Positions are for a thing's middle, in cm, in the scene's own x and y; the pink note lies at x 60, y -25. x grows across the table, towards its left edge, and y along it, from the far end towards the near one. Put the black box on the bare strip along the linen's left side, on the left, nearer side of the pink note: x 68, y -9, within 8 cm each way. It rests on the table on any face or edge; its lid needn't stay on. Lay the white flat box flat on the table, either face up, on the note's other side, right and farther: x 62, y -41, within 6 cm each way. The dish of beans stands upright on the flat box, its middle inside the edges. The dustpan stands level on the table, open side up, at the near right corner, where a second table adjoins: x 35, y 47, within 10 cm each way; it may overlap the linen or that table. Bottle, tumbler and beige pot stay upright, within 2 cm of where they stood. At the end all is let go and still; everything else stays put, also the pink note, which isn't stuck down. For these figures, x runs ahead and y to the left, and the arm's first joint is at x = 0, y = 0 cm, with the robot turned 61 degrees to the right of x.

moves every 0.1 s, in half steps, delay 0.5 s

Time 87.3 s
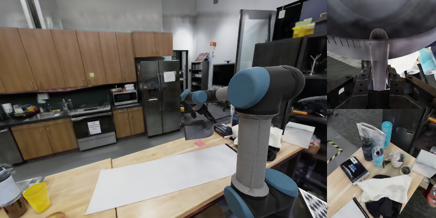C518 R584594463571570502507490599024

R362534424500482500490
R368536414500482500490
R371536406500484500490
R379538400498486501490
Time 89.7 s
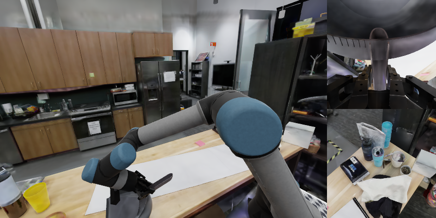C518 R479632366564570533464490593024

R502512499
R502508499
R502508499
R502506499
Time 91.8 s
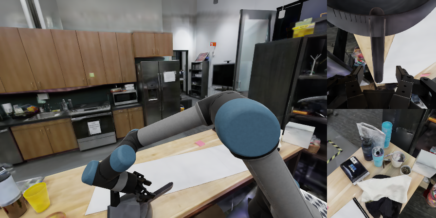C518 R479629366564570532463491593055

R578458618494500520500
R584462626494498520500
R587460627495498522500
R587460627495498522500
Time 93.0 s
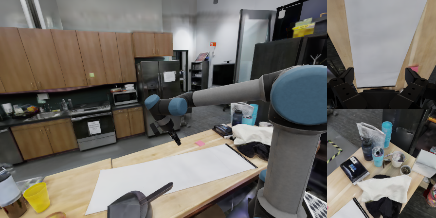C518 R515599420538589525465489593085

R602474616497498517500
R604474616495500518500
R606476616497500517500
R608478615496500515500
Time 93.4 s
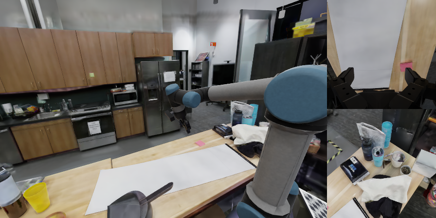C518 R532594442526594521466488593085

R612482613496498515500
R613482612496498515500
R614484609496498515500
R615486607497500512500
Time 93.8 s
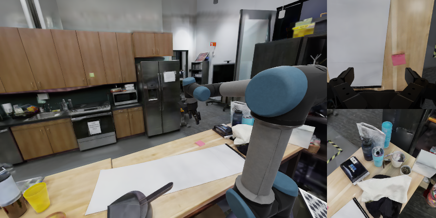C518 R551590463515597518467488594085

R617488606497500512500
R617488606497500512500
R617488606497498512500
R617490606497498512500
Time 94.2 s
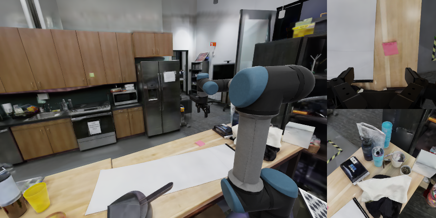C518 R570588483506599515468487594085

R619490605497500512500
R615490602495500513500
R614490599494500512500
R599492588496498511500
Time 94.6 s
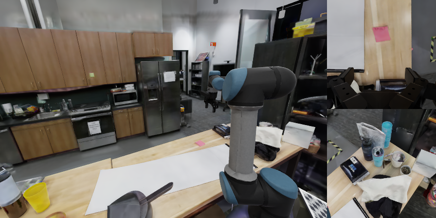C518 R591586502498599513469487594085

R588492578497500508500
R569494560499500507500
R557494550498500505500
R538496533
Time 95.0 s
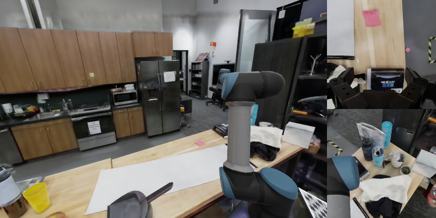C518 R612584521489599511470487594085

R525496524
R511498510
R506498504
hold
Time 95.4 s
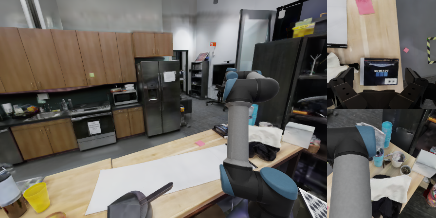C518 R627583534484598509470487595085

hold
hold
hold
R505504502
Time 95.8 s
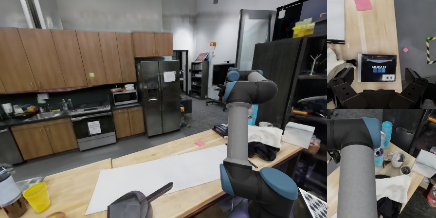C518 R631583538483598508470487595085

R509514505
R522536509500502496500
R533554513498502492500
R551582518497504488500
R560600523495504485500
R570620526496504482500
R574624529498504481500
R578628529498506481500
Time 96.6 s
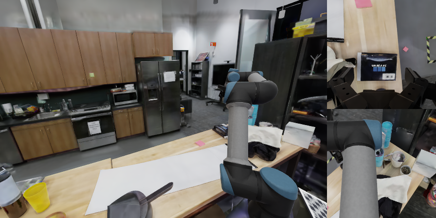C518 R634587539484598509470487595085

R576628530496506482500
R573624527496506482500
R570620526496504482500
R560604520498504486500
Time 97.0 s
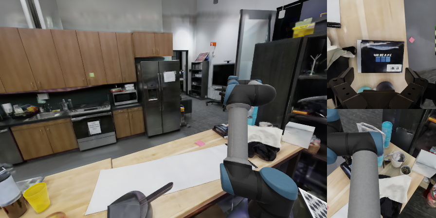C518 R644604543494600507471492595085

R554594516497502488500
R541572511498502492500
R533560509499502494500
R522538505
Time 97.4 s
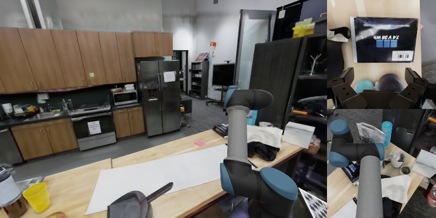C518 R658626548505600505474497596085

R515526504
R507514501
R503506501
hold
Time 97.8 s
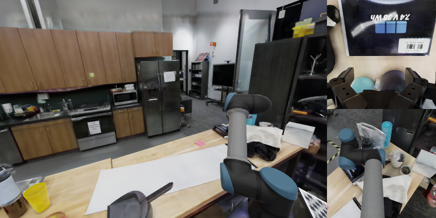C518 R667642551512599503475500597085

hold
hold
R504512500
R505524502
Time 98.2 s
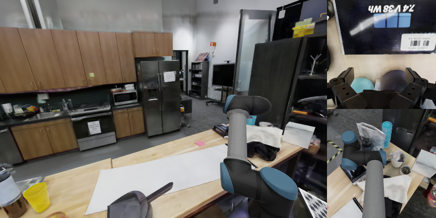C518 R669646552513599503476500597085

R511552504
R511574504
R512584503
R510578502
R510556502
R506540499
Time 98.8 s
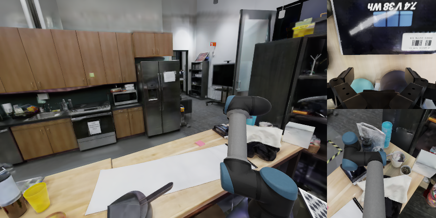C518 R670649552513599504476500597085

R495516498
R485504496
R463496491
R447492487498500501500
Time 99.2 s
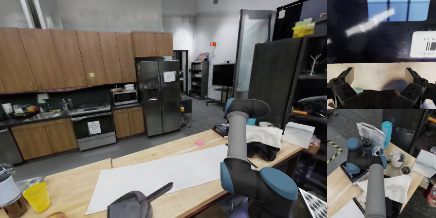C518 R672662553513599504476500597085

R433490485
R429490485499500503500
R425490483500500504500
R423490483499500507500
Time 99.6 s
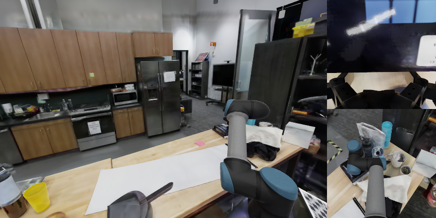C518 R671665552513599503476500597085

R424492485499500507500
R424494485499500507500
R424496485499500507500
R422496484499498507500
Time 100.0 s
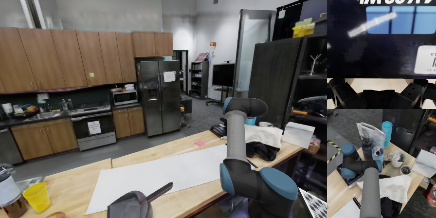C518 R660665549512599502476501597085

R422496486501498506500
R423496483
R437494488500498504500
R447494490
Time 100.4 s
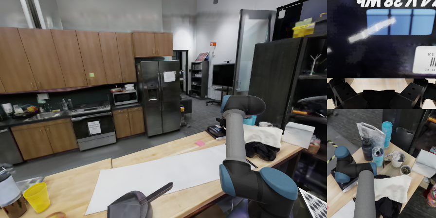C518 R648665546508600501476501597085

R467490496
R479486497
R488470499
R487458500
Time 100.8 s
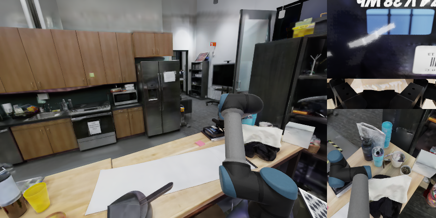C518 R635666544505600501475501597085

R473460495
R461472492501500502500
R446484488500500504500
R441486488
